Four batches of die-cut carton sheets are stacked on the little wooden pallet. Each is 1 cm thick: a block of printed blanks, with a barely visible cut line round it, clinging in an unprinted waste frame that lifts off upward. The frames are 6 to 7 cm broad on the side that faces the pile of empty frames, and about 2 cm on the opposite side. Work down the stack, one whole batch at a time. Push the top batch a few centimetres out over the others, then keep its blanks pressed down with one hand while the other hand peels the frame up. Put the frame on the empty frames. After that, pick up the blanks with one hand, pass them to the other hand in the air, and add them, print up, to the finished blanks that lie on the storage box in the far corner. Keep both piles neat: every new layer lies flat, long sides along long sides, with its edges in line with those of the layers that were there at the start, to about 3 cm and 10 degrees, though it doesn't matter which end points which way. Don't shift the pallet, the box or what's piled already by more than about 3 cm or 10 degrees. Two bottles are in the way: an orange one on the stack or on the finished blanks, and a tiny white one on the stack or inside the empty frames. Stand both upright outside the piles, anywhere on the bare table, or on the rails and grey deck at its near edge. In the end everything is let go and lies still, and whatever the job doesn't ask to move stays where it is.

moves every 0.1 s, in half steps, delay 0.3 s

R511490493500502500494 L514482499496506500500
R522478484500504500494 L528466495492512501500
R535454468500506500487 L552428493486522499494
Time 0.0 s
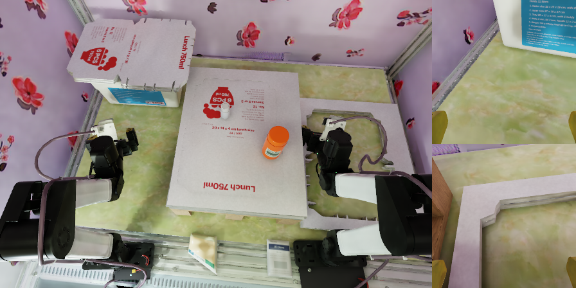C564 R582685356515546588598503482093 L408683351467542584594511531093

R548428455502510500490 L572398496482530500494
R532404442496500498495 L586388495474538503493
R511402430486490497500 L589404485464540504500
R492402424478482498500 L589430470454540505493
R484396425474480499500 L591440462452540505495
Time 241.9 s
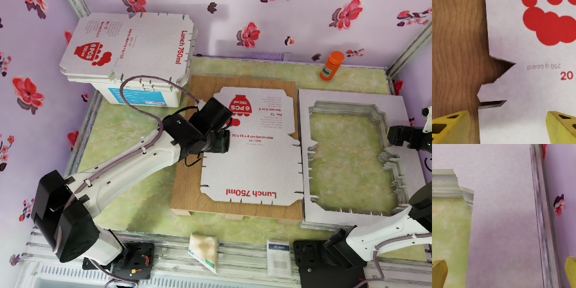C564 R648677351507570571600497493091 L494666336516590542598489487058

R501574472478500500500
R503566474478500500500
R504520477489502493500
R504478485501502486500
R501450492508502483500
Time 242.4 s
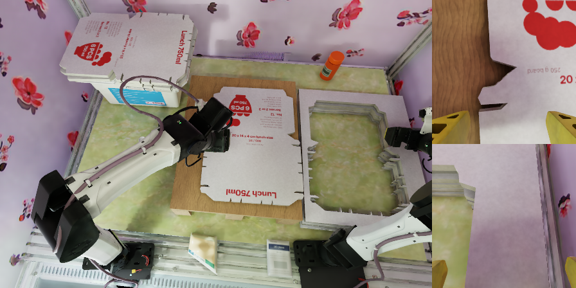C564 R647681351505572570600498495091 L494666337515589543599489487058

R506438499510502483500
R511420507516500480500
R513422509516500480500
R509428507514500482500
R507434505514500482500
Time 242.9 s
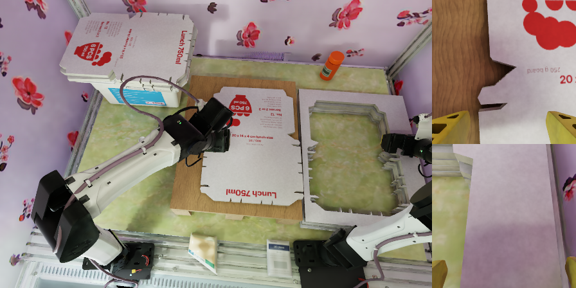C564 R647684348507574567600495494091 L494666337515589543599489487058

R507438505514500484500
R505440506512500485500
R507440505512500485500
R505438506514500484500
R505442506512500485500
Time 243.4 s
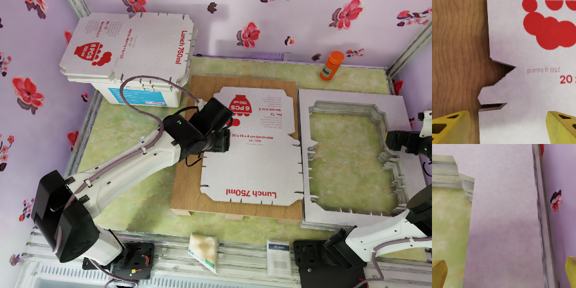C564 R648678348511571570599490494091 L494666337515589543599489487058

R504448504511500487500
R505452506509502489500
R504456504509502489500
R504456504509502491500
R505456506509500491500
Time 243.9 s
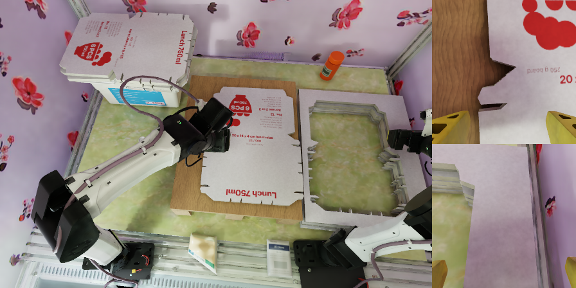C564 R648676348513569571599488494091 L494666337515589543599489487058

R505460506509500491500
R505474506505500493500
R502488504
hold
hold
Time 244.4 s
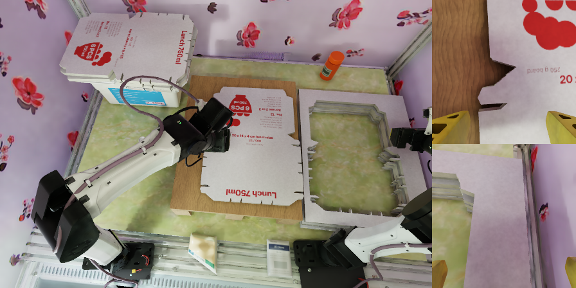C564 R648671349516566573598484494091 L494666337515589543599489487058

hold
R476482503505504508491 L498508500
R452464505512506515491 L498514500
R432450505514508521495 L500522500
R438462505512506519500 L502516504
R432474503513506527491 L507516507
R423486498512508535491 L509518509
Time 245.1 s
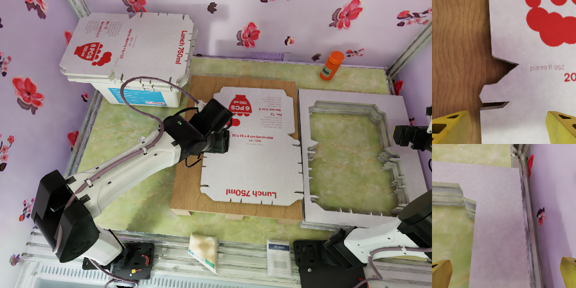C564 R646666349517563575598485491083 L493668336514590542599490488058

R417488497512506537495 L507522507
R417486499519506542500 L521512508
R423492496523506548500 L535504506
R425508494524506556493 L551498505501500490500
R425510494524504558493 L563492503498500482500
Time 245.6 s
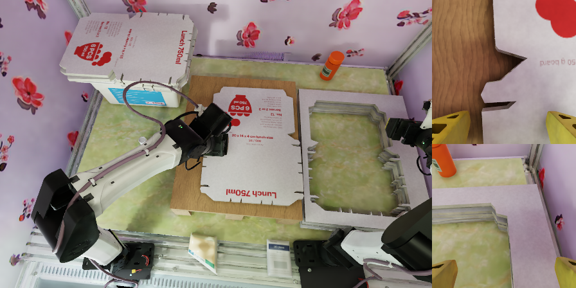C564 R634658349514558580599497485075 L493671336514590542599490488058

R423506496526502560492 L577488504497502474500
R423500496526500558495 L599482502498504466500
R421498496526498558494 L619482500501506468500
R421496496524496558500 L637480498501510468500
R421496494522494560494 L656480496500514466500
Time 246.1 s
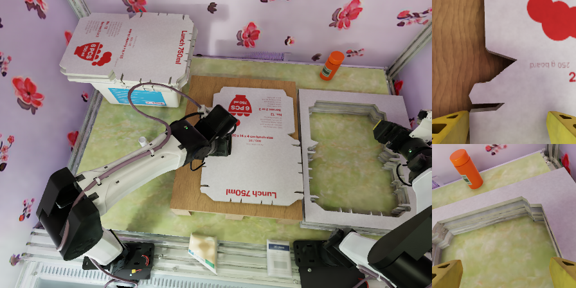C564 R622660345504551586594528479065 L495671336513590543599490491059

R442494500517494544500 L646480495502516464500
R500500500500500500500 L500500500500500500500
R500500500500500500500 L500500500
hold
R496502500 L506502497
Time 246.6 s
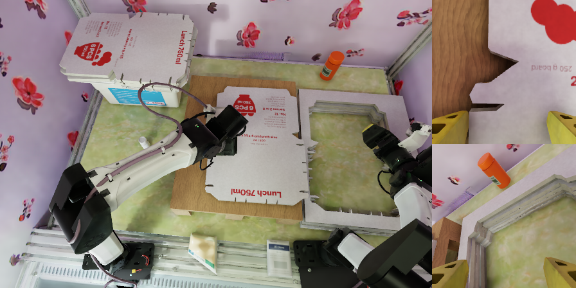C564 R612662343493541591581556481057 L498671336509590543600493495059

L506502497
R476504497504498518485 L488484497495518492492
R455506493508496533485 L472468499493534487492
R437508491511494547492 L470466497494548481488
R425508492512490555500 L476464501497556476494
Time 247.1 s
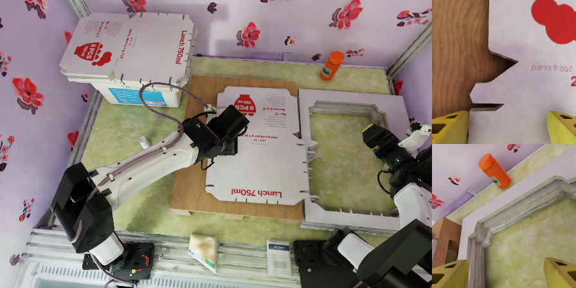C564 R612661343494540591581555481054 L498671336508590543600493495058

R421502494512486559500 L492466503505560473491
R423496494512484559500 L506470503509564471493
R421492494512482559500 L511472505515564468491
R421492492510482559500 L511470507521564468494
R423494492506480560500 L511464509526562465491
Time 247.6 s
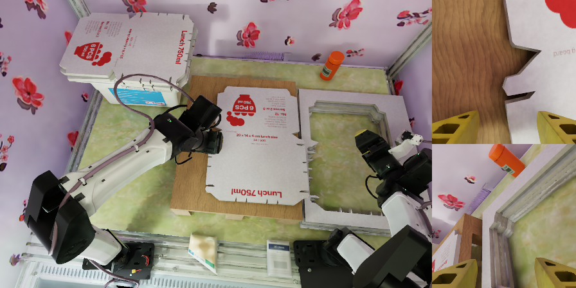C564 R603665340484534593563576484043 L491669335524591534596485475042

R431496491504478560500 L513460511532562464494
R441506492500476558500 L513458511538562464492
R445520492496474559500 L513456511542560463495
R457528492494472557500 L513454511545558465492
R467530493494470555500 L511452513549556465494
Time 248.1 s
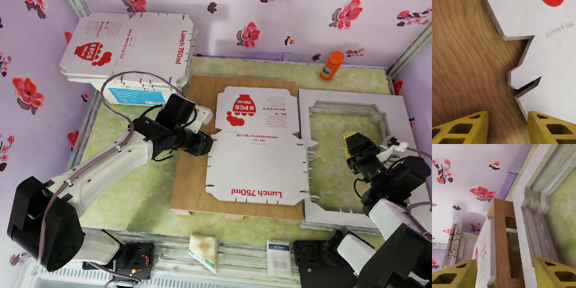C564 R591665339468521592535593491043 L488671335545585528581475447028

R475514493498476538500 L511454513551554466492
R481496492504482520500 L509452511555552466495
R485482492507488507500 L509452511557550468493
R489494491503492506500 L509454509559550468495
R491504491499494506500 L509462509555542470500
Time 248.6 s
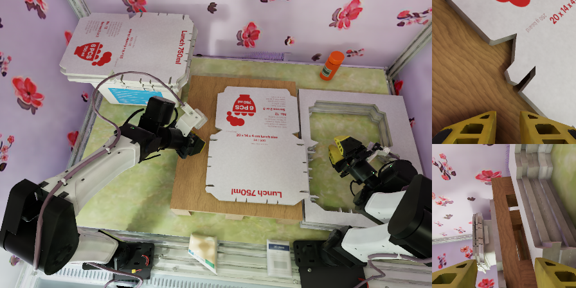C564 R585672339452513587504599487043 L486671336564572526559475424015

R491506491498494504500 L511472507550536475500
R493512493496496504500 L513484507540530480500
R495514494494496505500 L513494507534524482500
R498512496494498505500 L515502506527520485500
R498506498 L517510504521516486500
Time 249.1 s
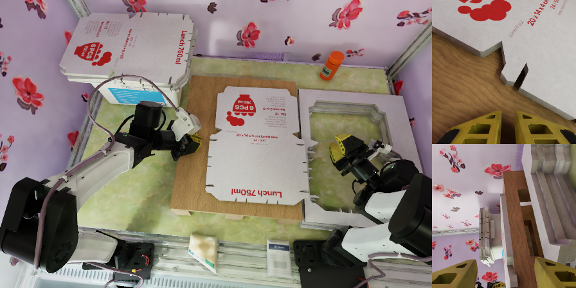C564 R584669339449509585504600492043 L485671336577558527540488409009

R500506498 L526506503515514488500
R500506500 L536506498511512493500
R500506500 L545500489507516491500
R500504500 L552494478507522487500
R500504500 L560492478504522485500
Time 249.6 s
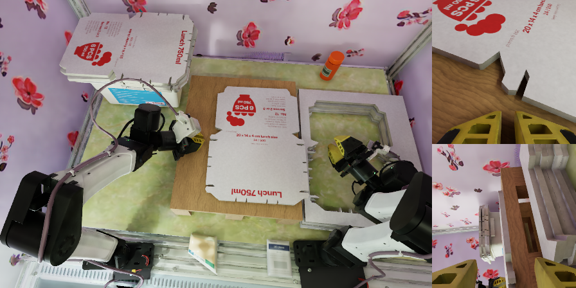C564 R584670338447509585503600491043 L487671338582550528534498406009

L572486476504522483500
L588484475506522485500
L598484472505522487500
L583486471503520488500
L568486473501520488500
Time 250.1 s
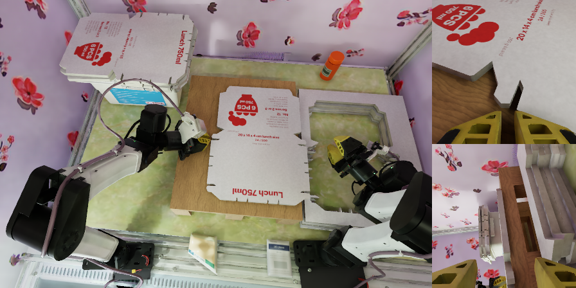C564 R584671338447510584501599489043 L492671338584547527531500405008

R500500500500500500500 L500500500500500500500
L500500500500500500500
hold
hold
R486500497500494500500 L492472499512500495500
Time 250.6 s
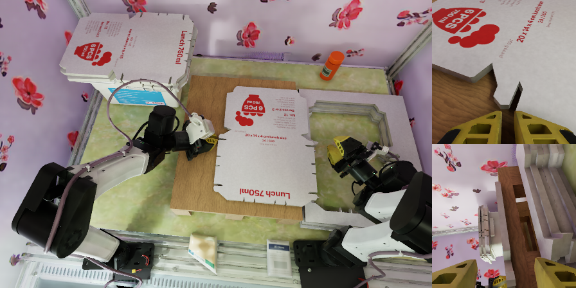C564 R584671338447510584501599489043 L497671338584546528531501405008

R473502495500490500500 L482442500521498490500
R467502493502486498500 L478426500527496487500
R455502491502482498500 L470402503520494480500
R446502488504478498500 L459392510509490475500
R438502486504476498500 L447396508491488469500
R438500484504474496500 L445404496476490466500
R442498488506474495500 L446414486464494466500
